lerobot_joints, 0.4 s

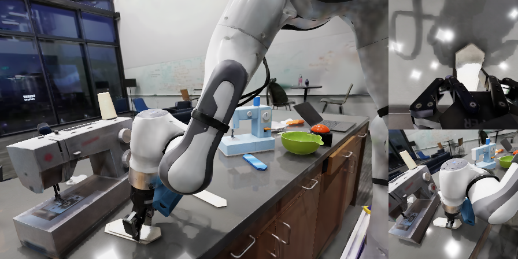R joints 22 17 10 -133 -18 164 22, 479 326 17, 22 10 -97, -44 90 0, 49. Camera 31 491 414, 74 -63 -25, -66 -75 -7
{"j1.pos": 22.4, "j2.pos": 17.4, "j3.pos": 10.4, "j4.pos": -133.5, "j5.pos": -18.0, "j6.pos": 164.3, "j7.pos": 21.9, "grip.pos": 56}

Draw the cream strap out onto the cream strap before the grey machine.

{"j1.pos": 23.1, "j2.pos": 18.9, "j3.pos": 9.9, "j4.pos": -131.8, "j5.pos": -18.6, "j6.pos": 165.0, "j7.pos": 22.5, "grip.pos": 10}
